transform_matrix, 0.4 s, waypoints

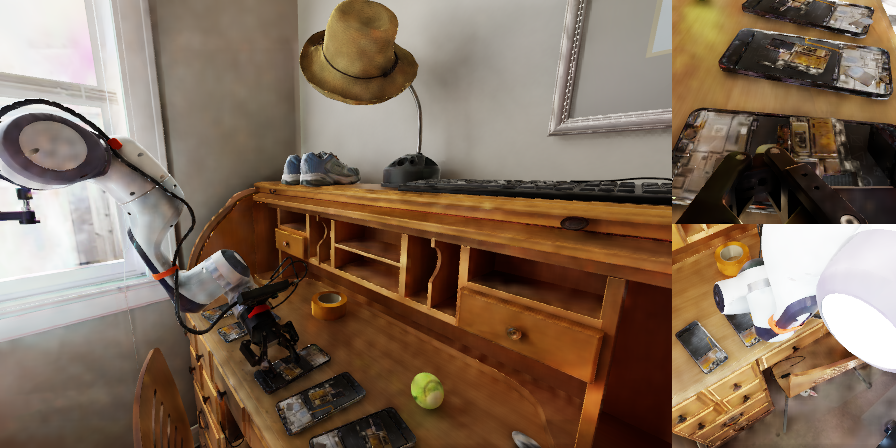R 605 -205 193, -11 -86 -49, -99 12 1, 58. Camera 232 -642 638, 78 60 -19, 61 -79 0
matrix: -0.048 -0.993 -0.106 0.605 -0.492 0.116 -0.863 -0.205 0.869 0.011 -0.494 0.193; gripper: 0.058

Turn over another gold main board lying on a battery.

matrix: -0.056 -0.993 -0.104 0.607 -0.494 0.118 -0.861 -0.204 0.868 0.003 -0.497 0.189; gripper: 0.057
